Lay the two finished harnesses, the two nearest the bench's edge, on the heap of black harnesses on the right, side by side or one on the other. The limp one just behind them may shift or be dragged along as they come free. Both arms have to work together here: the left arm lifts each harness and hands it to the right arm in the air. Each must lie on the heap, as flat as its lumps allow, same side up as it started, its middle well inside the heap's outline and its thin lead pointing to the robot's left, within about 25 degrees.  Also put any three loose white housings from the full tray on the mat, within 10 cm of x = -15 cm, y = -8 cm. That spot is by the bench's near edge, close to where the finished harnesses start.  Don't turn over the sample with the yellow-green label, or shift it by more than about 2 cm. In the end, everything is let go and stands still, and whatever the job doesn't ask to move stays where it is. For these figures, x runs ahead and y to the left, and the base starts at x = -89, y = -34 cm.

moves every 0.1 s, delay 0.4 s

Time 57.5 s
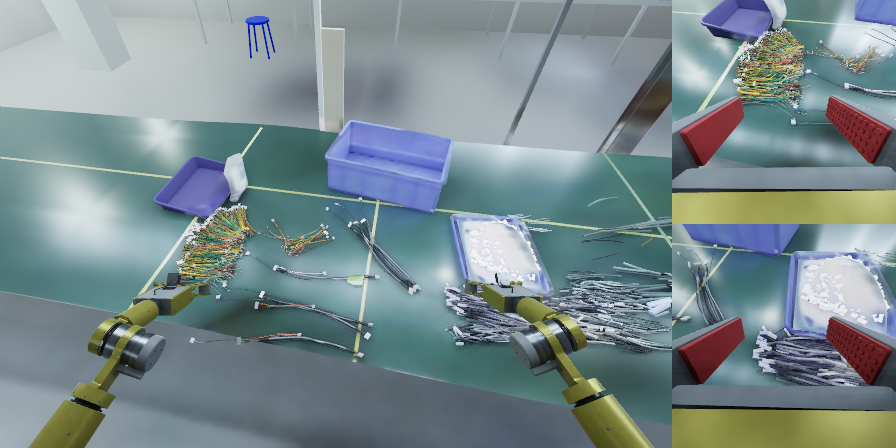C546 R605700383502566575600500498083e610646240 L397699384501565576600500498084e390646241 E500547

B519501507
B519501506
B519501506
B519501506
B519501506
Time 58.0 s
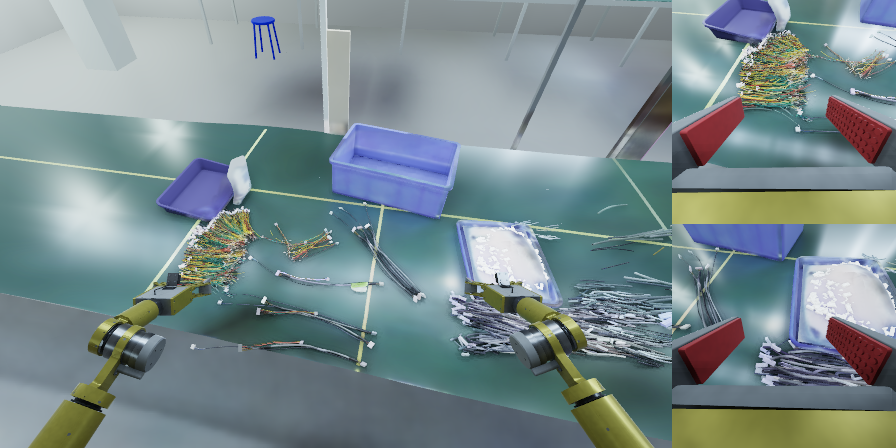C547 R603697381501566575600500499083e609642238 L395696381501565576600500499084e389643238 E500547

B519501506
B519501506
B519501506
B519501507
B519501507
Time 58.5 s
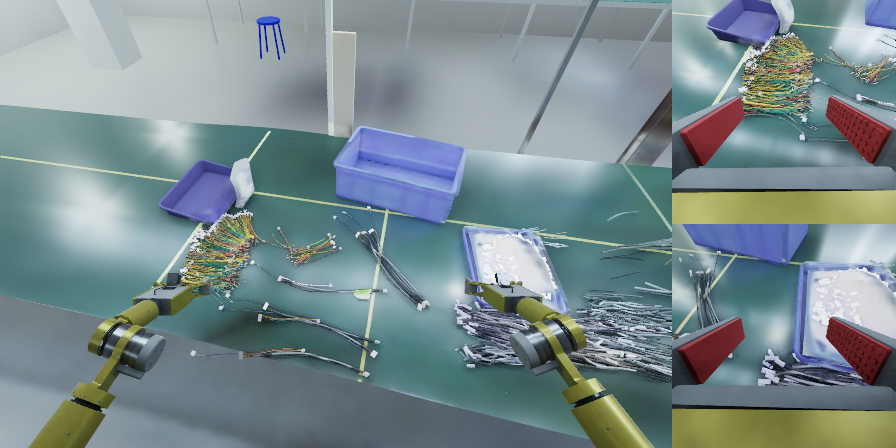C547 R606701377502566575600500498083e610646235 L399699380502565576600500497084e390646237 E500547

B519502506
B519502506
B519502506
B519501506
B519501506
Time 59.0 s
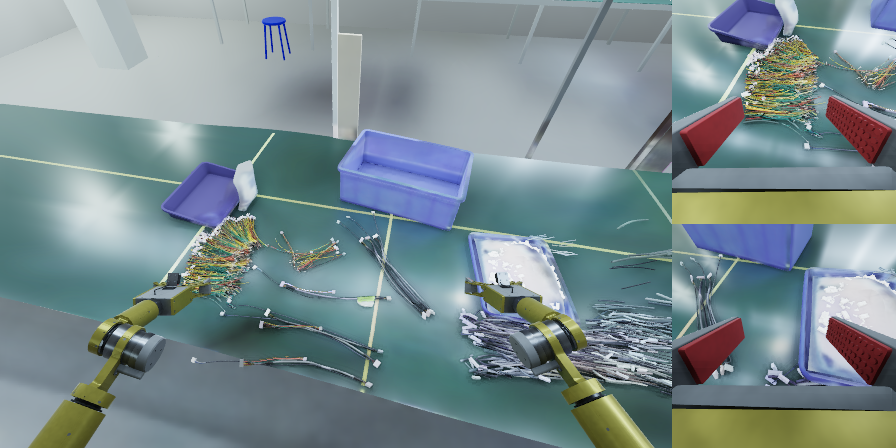C547 R602699379501566575600500500083e608644237 L394697378500565576600500499084e388644235 E500547

B519501507
B519501507
B519501506
B519501506
B519501506
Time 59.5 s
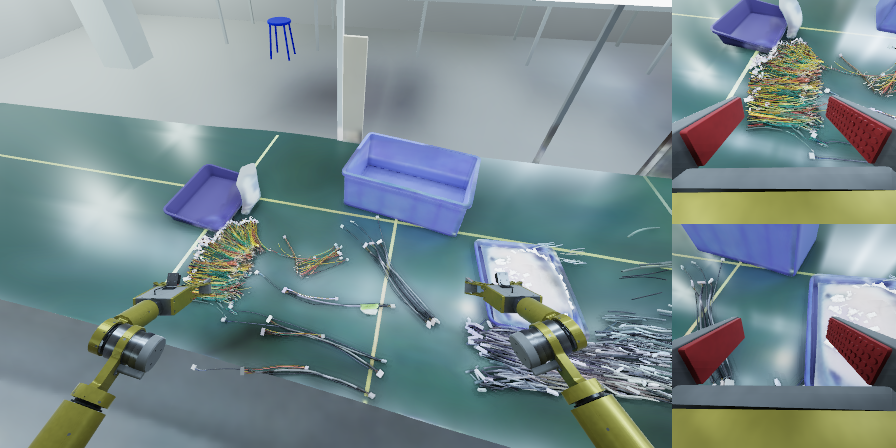C547 R604701379501566575600500500083e610646237 L396700378500565576600500499084e391646235 E500547

B519501506
B519501506
B519501506
B519501507
B519501506
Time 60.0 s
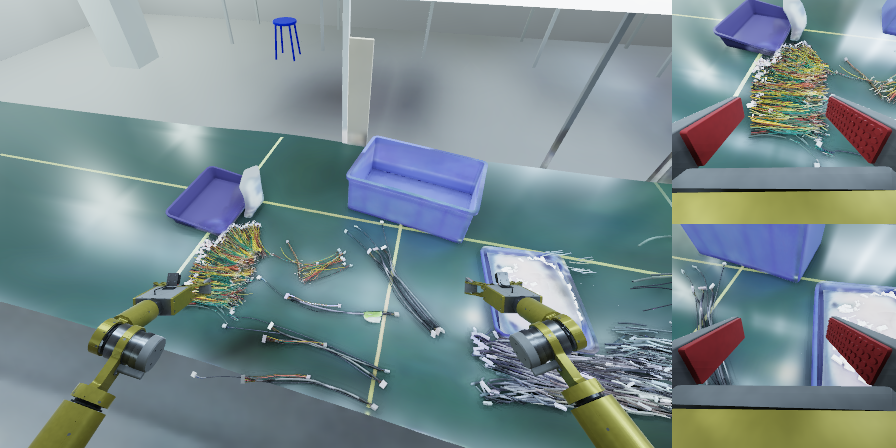C547 R607699381501566575600500499083e612644238 L399698381501565576600500499084e392645238 E500547

B519501506
B519501507
B519501507
B519501506
B519501506
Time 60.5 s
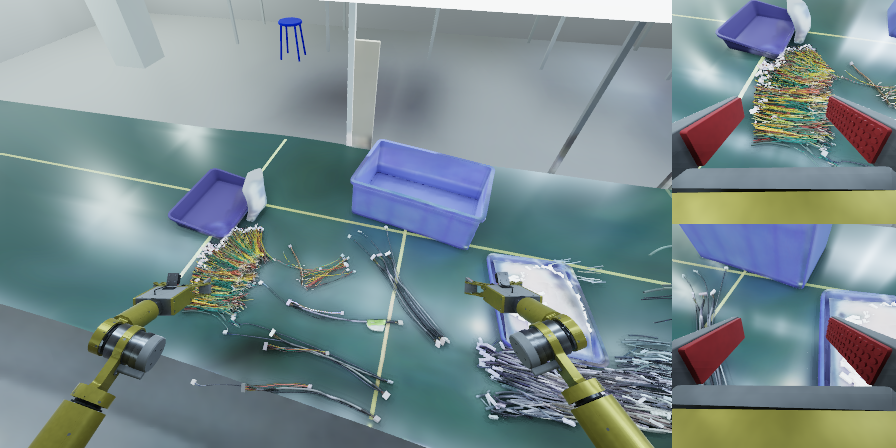C546 R607699389499566575600500501083e615644247 L399697385499565576600500501084e396644241 E500547

B519501506
B519501506
B519502506
B519502506
B519502507
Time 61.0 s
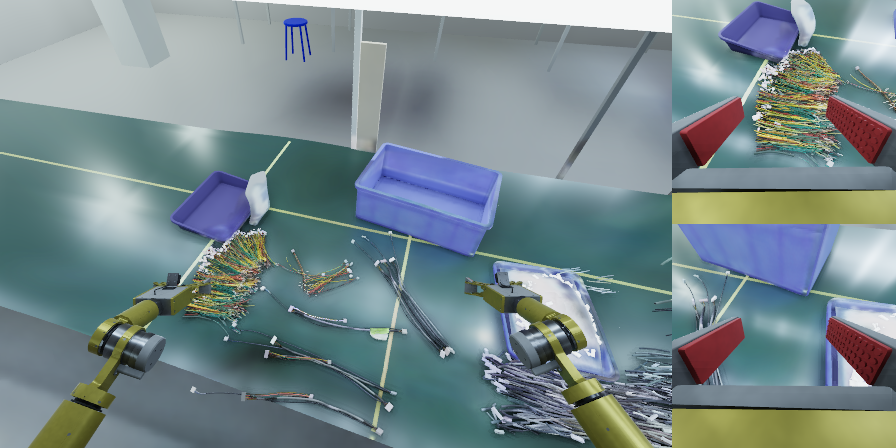C547 R607702377501566575600500500083e613647235 L400700376500565576600500499084e394647233 E500547

B514501505
B509501503
hold
hold
hold
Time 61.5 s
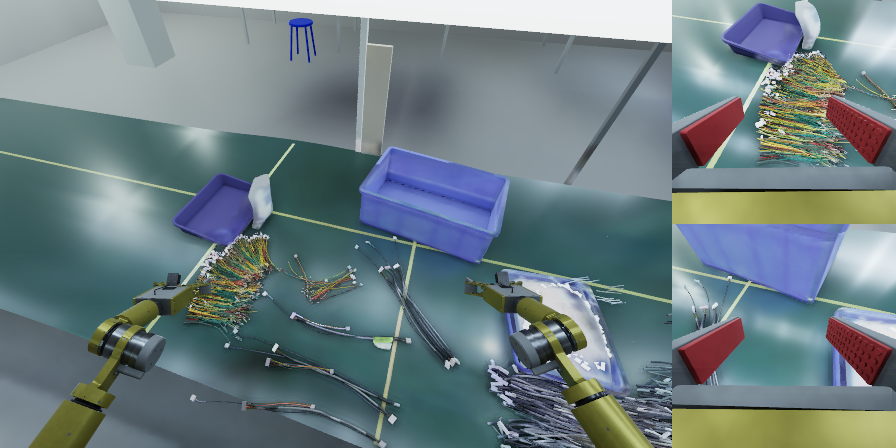C547 R605700380500566575600500500083e612645237 L397698378500565576600500500084e392645234 E500547

hold
R500500500500515517461 L500500500500500500460
R500500500501530534461 L500500500500500500460
R499500500501533537470e461500501 L500501500500500500460
R498500500501533537490e467498504 L500500500500500500475
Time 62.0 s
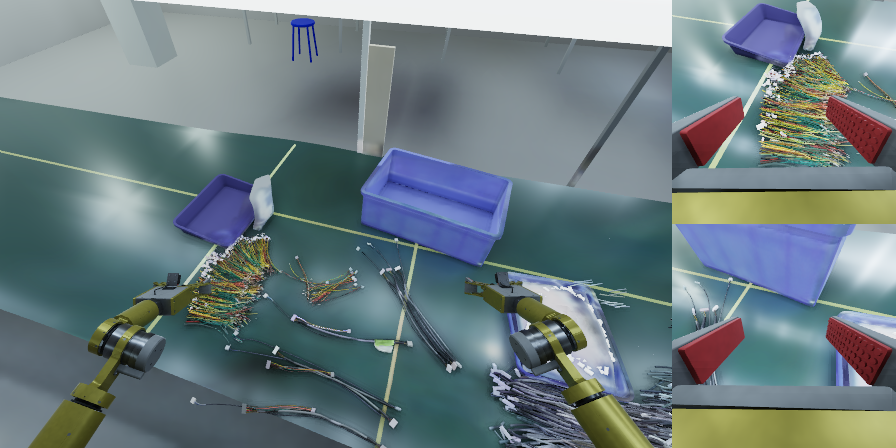C547 R605699378501566575600500499083e608644236 L397697379501565576600500498084e390644236 E500547

R499499501501533536506 L500500500500500500495
R498500500501533537500
R498500501501533538500e469493508
R499500500501533537500e476493509
R500499500500518519500
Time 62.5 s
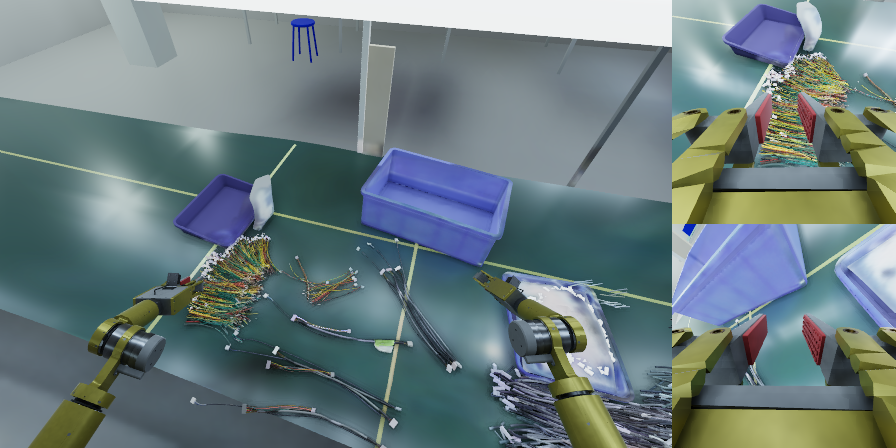C547 R606699377502566575567555450041e591643236 L397697379501565576600500498029e390644236 E500547

R498500501500503504500
hold
hold
hold
hold
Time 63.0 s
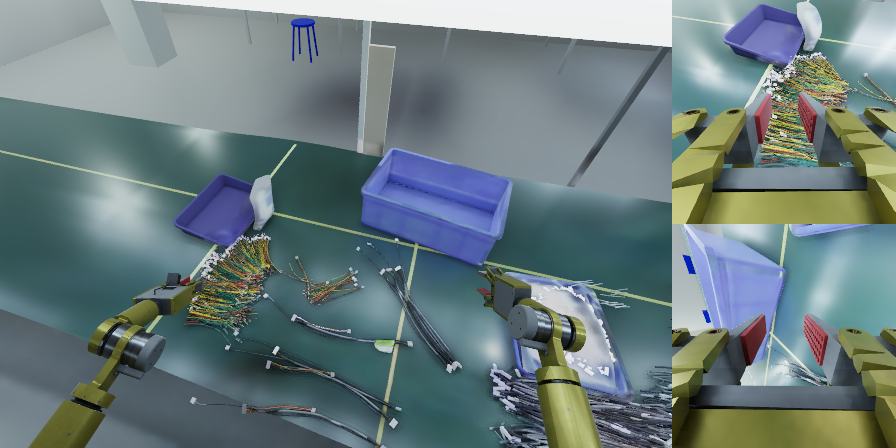C547 R605699378502566575499575434042e576640240 L397697379501565576600500498030e390644236 E500547

R495500500499499501500e500500500
R480500501498498504500e501500502
R460500503497498508500e501501502
R441501501495497511500e502501504
R426501496493495514500e502501505
R416500489490494515500e502501507
R410498481488494514500e502501509
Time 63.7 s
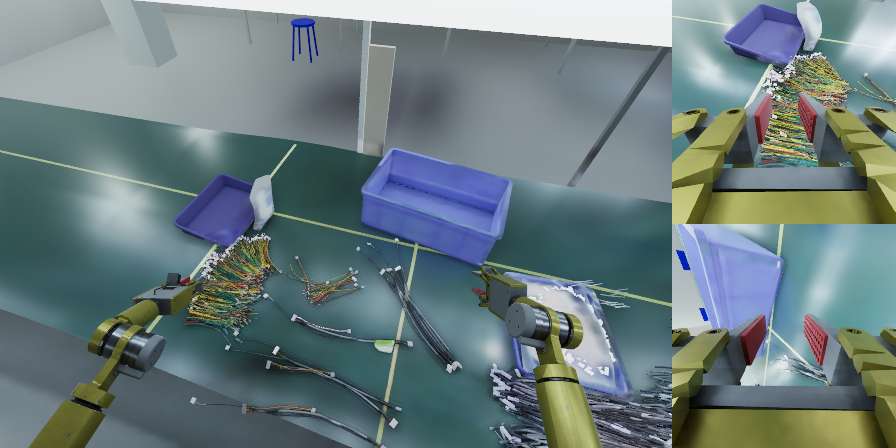C547 R598699378497568573496573432042e576640241 L397697379501565576600500498030e390644236 E500547

R408498470486494513500e502501508
R409498458483493511500e502501509
R416498448482493508500e501500510
R426498441482494505500e500500508
R438499436482495502500e500500507
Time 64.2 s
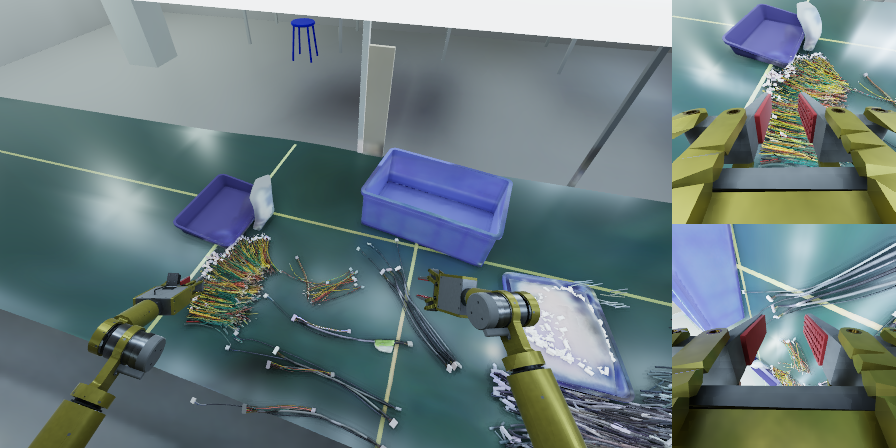C547 R555700371472577558485556419042e577640244 L397697379501565576600500498030e390644236 E500547

R451499435484496499500e499500507
R463499436485496496500e499500506
R474500440487496494500e498499507
R483500449490497494500e499500505
R490500459493498494500e499500503
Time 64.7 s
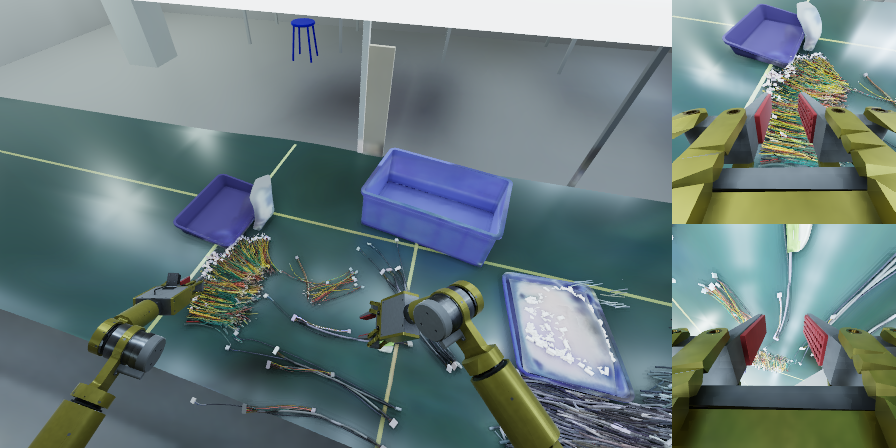C547 R514699339459588525489522403042e577640249 L397697379501565576600500498030e390644236 E500547

R495500471495499495500e499500502
R498500484497499498500e500500501
R500501495e501500500
hold
hold
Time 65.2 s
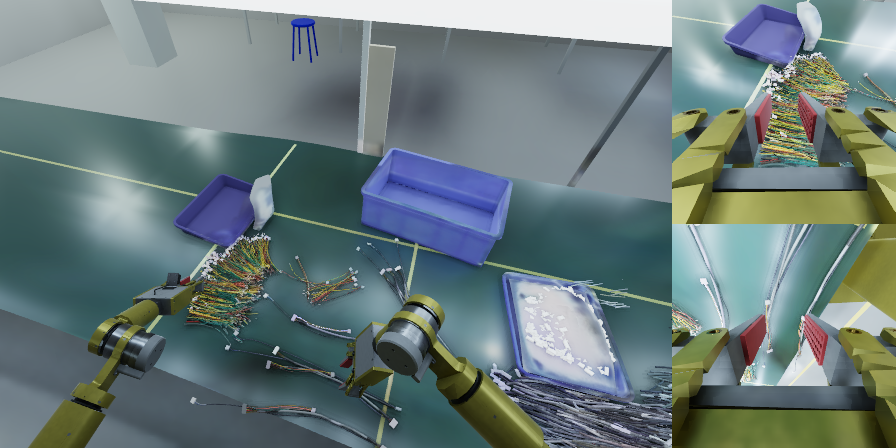C547 R503699311468595504494502400042e577640251 L397697379501565576600500498030e390644236 E500547

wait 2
L506502499499502501500e500500501
L523510494495507502500e500500505
L546518486491513504500e500500510
L564523477489519507500e501500513
L575526465486525509500e502500517
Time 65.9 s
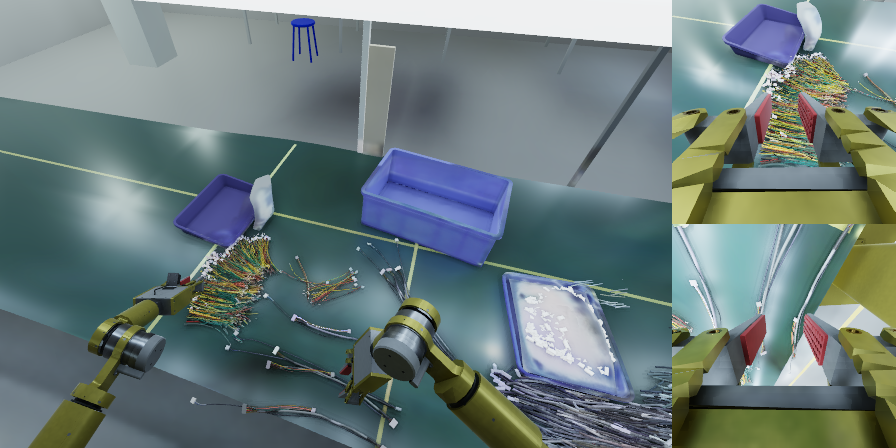C547 R503700308469595502495500400042e577640252 L397697379501565576600501498030e390644236 E500547

L580527452484531511500e502499520
L578526439484535513500e503499521
L569523428484538515500e504498521
L554519422485540516500e504498522
L537515421486539516500e504497520
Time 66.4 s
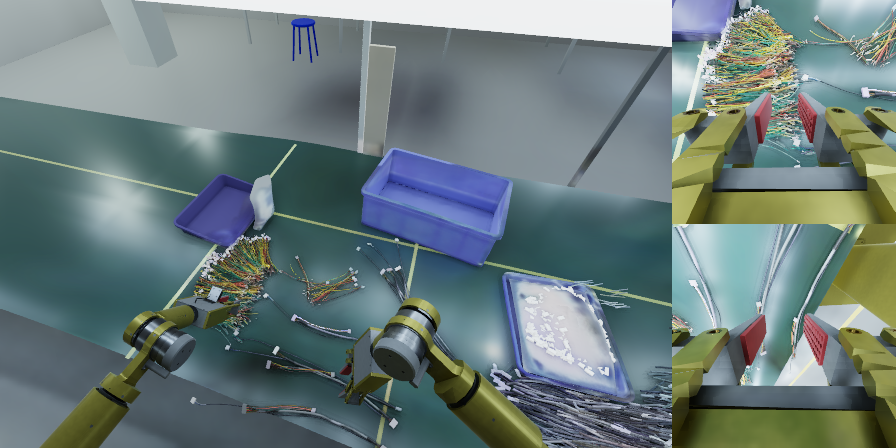C547 R503700308469595502495500400042e577640252 L428709364516581557592509461030e390644243 E500547

L521511425487538516500e504497518
L508506434489535514500e504497516
L499502447491529512500e503497512
L494501463494521510500e503498509
L496500480497512505500e501499505
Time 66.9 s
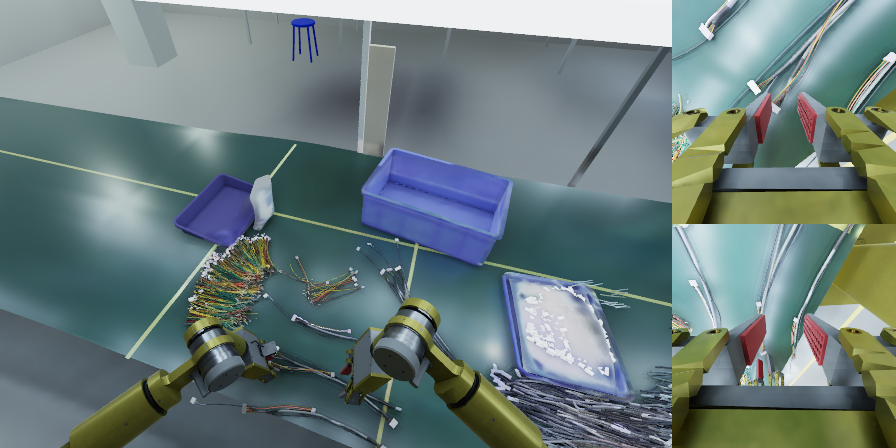C547 R503700308469595502495500400042e577640252 L457721323515598516536509407030e392643253 E500547

L499500493499504501500e500500502
hold
hold
hold
hold
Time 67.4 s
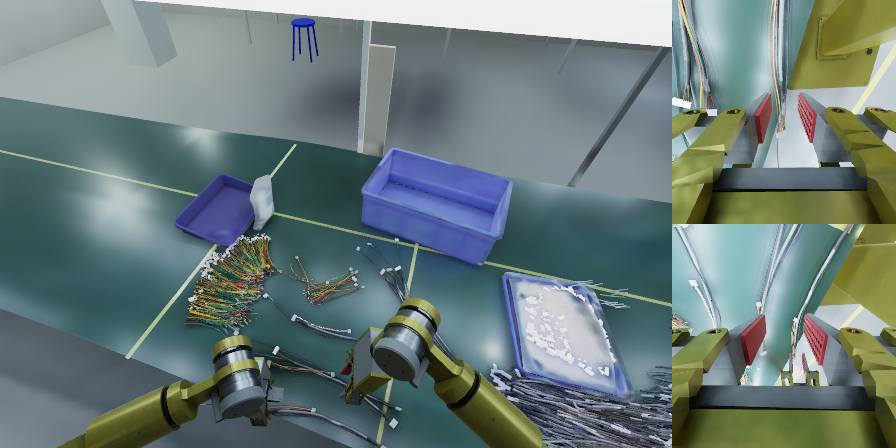C547 R503700308469595502495500400042e577640252 L456722301500600500495500400030e394642259 E500547

L499509501e500500500
L496525502e497500498
L494528500500501501500e497501498
L496513499e499500499
L499502500
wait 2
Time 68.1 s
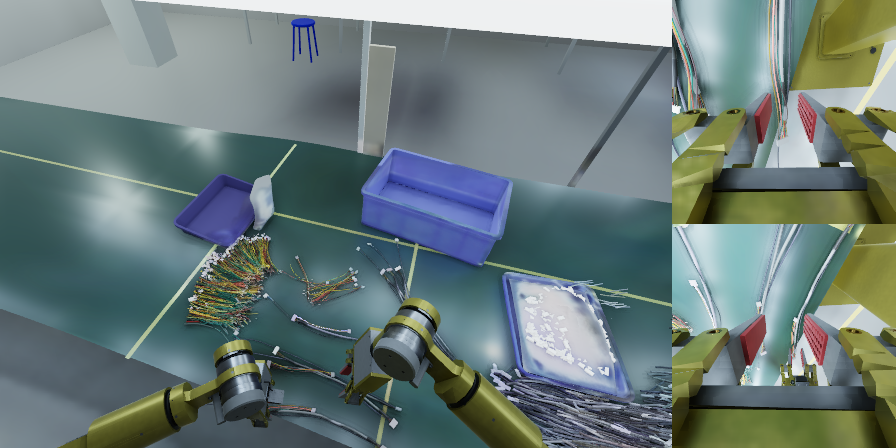C547 R503700308469595502495500400042e577640252 L456728302501600500495500400030e393642259 E500547

hold
L500502500
L500503500
Le510505485
L499502500e514506480
L501503497
L501502499
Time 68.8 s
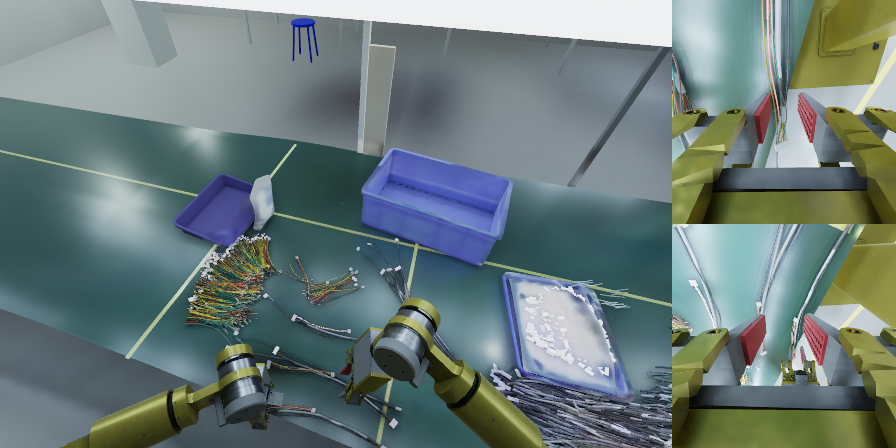C547 R503700308469595502495500400042e577640252 L455731301500600500494500400030e393642258 E500547

L500502500
L500500500
L500500500
hold
hold
